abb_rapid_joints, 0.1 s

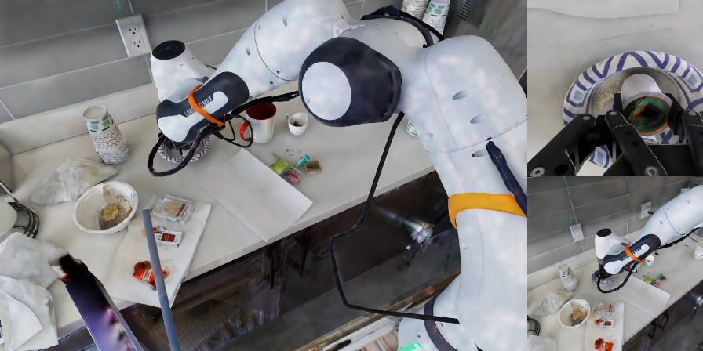R joints 15 51 12 -82 -20 141 27, 695 312 40, 17 2 -99, -15 99 -1, 43. Camera -22 374 747, 58 -25 -78, -39 -92 0
MoveAbsJ [15.3,50.6,11.7,-82.4,-19.8,140.7,26.9], vmax, fine, tool0;
g_MoveTo 43.1;

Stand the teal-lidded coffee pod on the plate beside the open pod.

MoveAbsJ [15.0,50.9,12.0,-82.1,-19.4,140.8,26.4], vmax, fine, tool0;
g_MoveTo 71.3;
